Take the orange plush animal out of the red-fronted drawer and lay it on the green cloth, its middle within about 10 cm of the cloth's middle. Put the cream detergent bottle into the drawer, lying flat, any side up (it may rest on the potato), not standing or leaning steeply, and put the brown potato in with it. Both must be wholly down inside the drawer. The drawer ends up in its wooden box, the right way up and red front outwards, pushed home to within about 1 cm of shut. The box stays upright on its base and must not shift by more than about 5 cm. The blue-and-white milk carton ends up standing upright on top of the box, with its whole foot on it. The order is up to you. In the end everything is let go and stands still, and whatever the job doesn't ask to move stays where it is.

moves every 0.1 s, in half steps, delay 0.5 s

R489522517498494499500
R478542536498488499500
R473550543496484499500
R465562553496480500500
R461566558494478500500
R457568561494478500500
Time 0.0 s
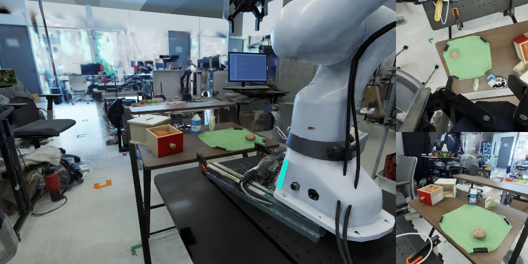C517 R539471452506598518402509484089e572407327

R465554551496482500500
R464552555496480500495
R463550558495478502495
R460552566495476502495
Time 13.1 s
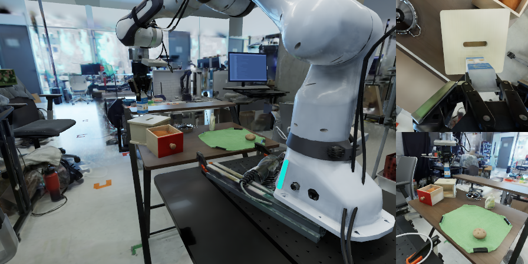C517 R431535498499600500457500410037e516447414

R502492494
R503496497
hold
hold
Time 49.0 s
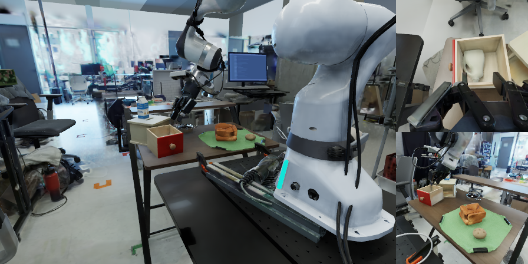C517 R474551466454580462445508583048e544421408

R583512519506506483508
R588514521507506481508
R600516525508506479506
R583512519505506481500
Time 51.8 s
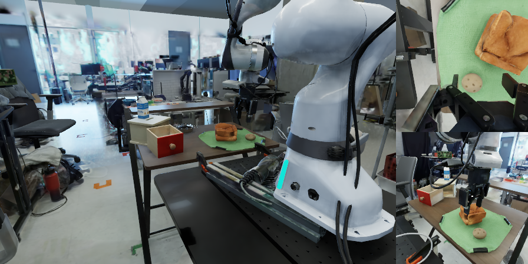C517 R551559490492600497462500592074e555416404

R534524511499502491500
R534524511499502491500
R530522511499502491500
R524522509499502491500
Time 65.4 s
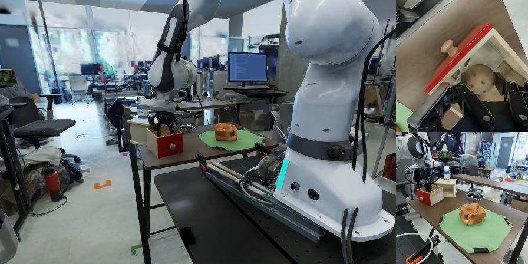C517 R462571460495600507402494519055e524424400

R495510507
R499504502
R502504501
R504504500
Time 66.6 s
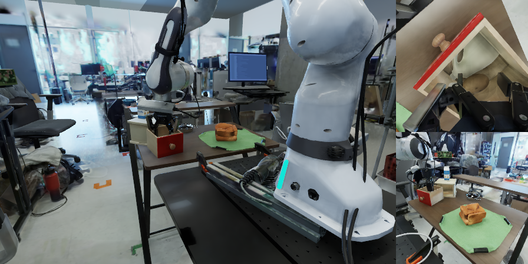C517 R460570463496599510402494520061e523425399

R549484433511442500495
R552484432511442500500
R548484435511444500500
R544484442511448500500
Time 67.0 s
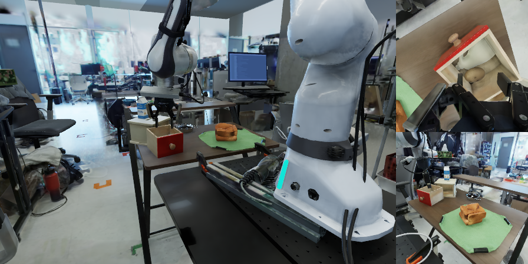C517 R463557458496599511400495504060e530416392

R538484450509456499500
R535486460508464501500
R531486469506470500500
R529488475506472500500
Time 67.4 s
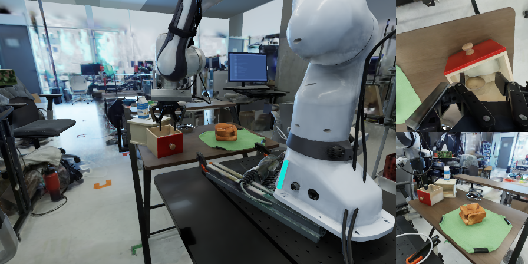C517 R467559451493599515403497478054e533413390

R526488476506474500500
R524488477506474500500
R522488476506476500500
R517486479504482500500
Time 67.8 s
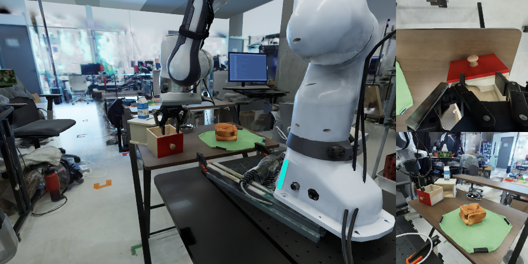C517 R471560445491598517409498459054e535412388

R513484482504488501500
R510482485502492501500
R509480486502492501500
R509480486502494501500
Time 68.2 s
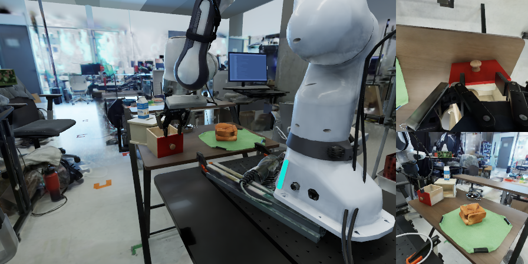C517 R473562444489598518413500450054e535412388

R509480486502494501500
R509482488
R508484490
R507488494
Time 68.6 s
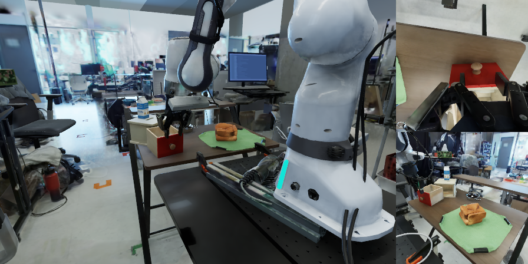C517 R474562443488598519415500447054e535412388

R503494497
hold
hold
R499504504
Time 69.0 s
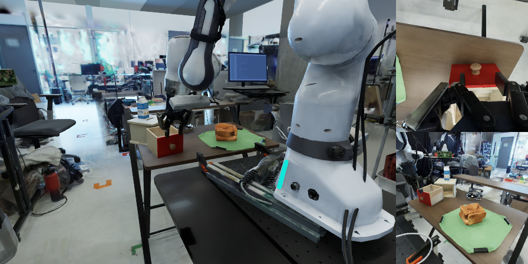C517 R474561442488597519416500445054e536411387

R499504504
R499504504
R497504503
R497504503
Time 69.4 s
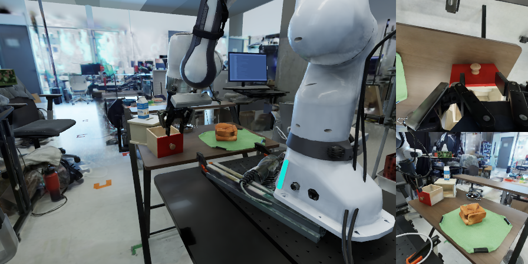C517 R475559441487597519417500445054e538410386

R497504503
R497504503
R497504503
R497504503
R497504503
R497504503
R497502503
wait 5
R493524506
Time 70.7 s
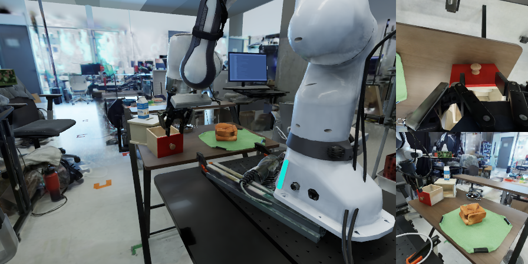C517 R475560441488597519417500445054e537410386

R484548513501500503500
R482568519
R479582520
R481578516
R482568514
R484550513
R487534512
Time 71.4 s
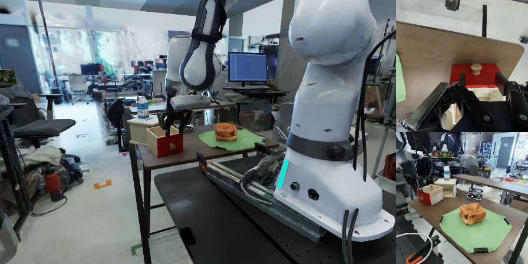C517 R474562442488597519417501444054e535412388

R490522509
R491516507
R495506502
R499500497
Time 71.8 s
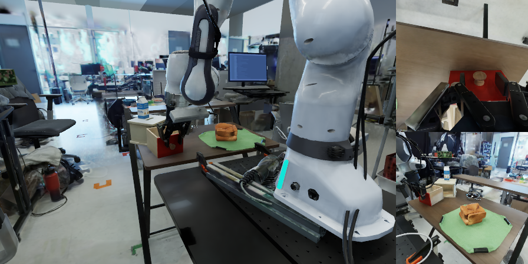C517 R473573444488597519417500444054e526418393

R499496497501502503460
R500496496501502503460
R500496496499502502460
R500496496499502502460
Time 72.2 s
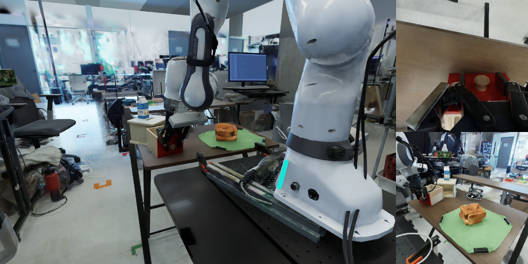C517 R472577445488597519417501444054e522422395

R500496496499502502467
R500496496499502502476
R500496496499502502476
R501496498499502502477
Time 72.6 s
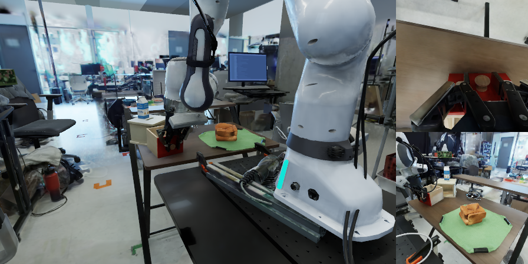C517 R472577445488597520417501444038e522422395

hold
hold
hold
hold
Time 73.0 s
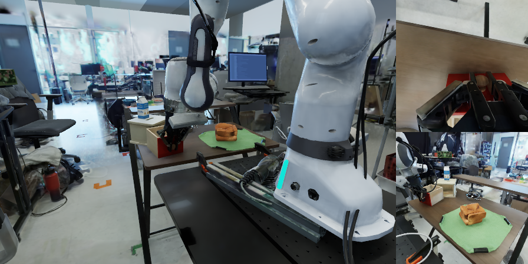C517 R472577445488597519417501444024e522422395

R511482487
R523466474
R529462468
R534462468
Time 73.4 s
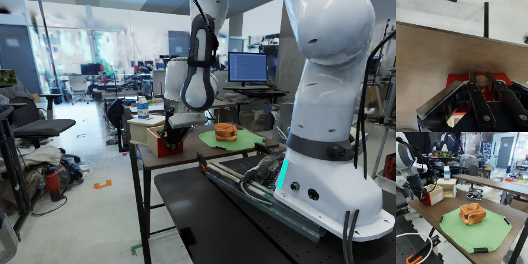C517 R472577445488597519417500444024e522422395

R536464469
R536470469501502503490
R535474481501492503490
R534478496499484502490
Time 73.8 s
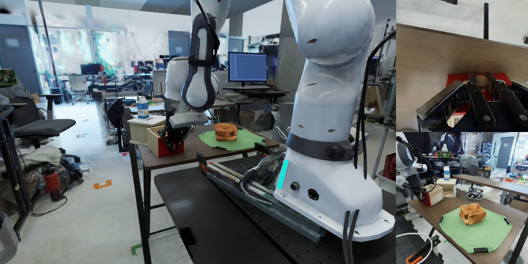C517 R473576444487597519417500444024e523421394

R537480531500474500490
R540482563501466496490
R541490582502462494490
R536498591503458493490
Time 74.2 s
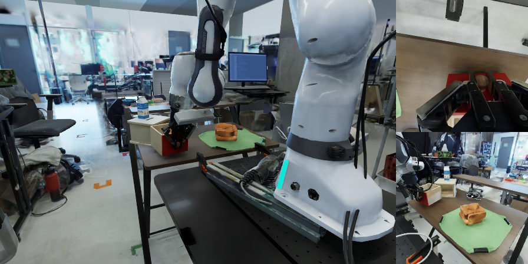C517 R478573440487597519417499444024e527417392

R523506590501458496490
R512514586499456497490
R501518560498468499490
R498518555497470501490
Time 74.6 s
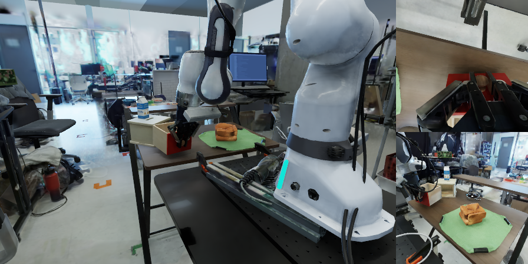C517 R483571443484597516423498436024e535416396

R497514548498474499490
R498510544498474499490
R498508544500478500490
R496510539498480499490
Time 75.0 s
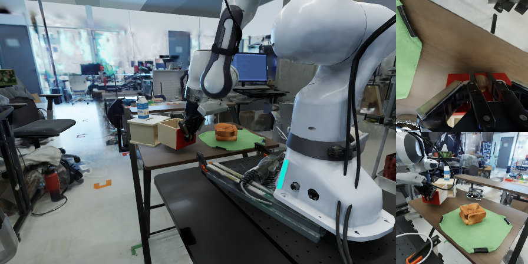C517 R489570455483598514436500423024e547418405

R492512533498482499490
R489514528498484499490
R488514525497486501490
R489514524496488500490
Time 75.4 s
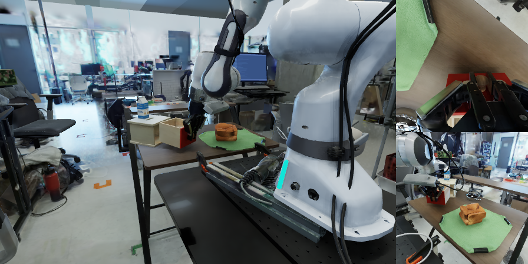C517 R491571462482598512446500416024e554420410

R491512524496488500490
R490512520496490500490
R488510515497492501490
R486510508498494499490
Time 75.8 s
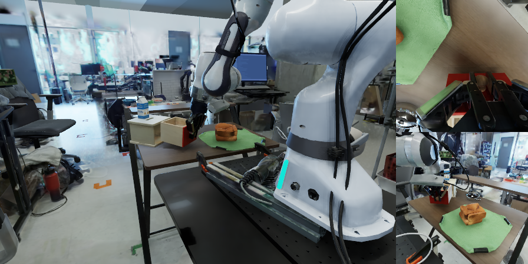C517 R492571466481598512452501412024e558422413

R486510503
R486508503
R486508503
R488506504
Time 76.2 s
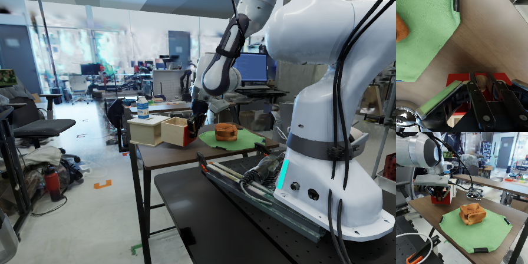C517 R493571469481598510456501410024e560424415

R490506503
R495504502
hold
hold
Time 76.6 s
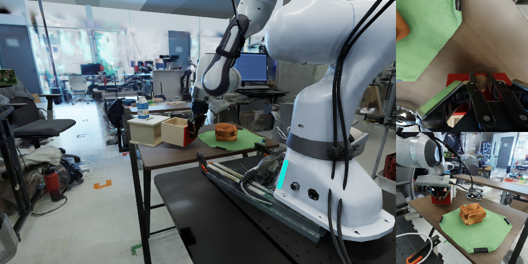C517 R493572470480598510457501410024e560424415

R504500501
R504498500
R504498500
R504498500
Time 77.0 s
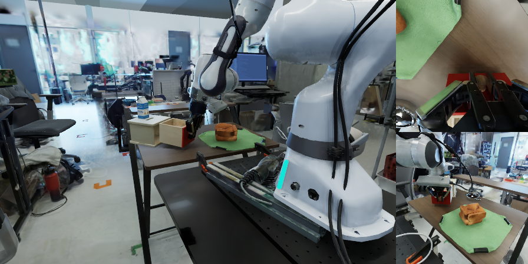C517 R491572470480598509458500409024e560425416

R504498500
R504498500
R504498500
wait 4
R494504504
R485512511502502501490
R480514514
R473516513
R470516512
R470518512
R470520512
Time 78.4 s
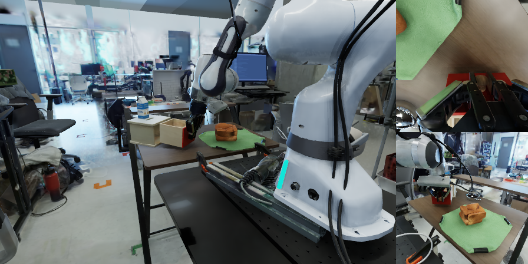C517 R491573470481598509458500409024e559426416

R472520513
R475520510498504499490
R480522507496506494490
R481518505494506493490
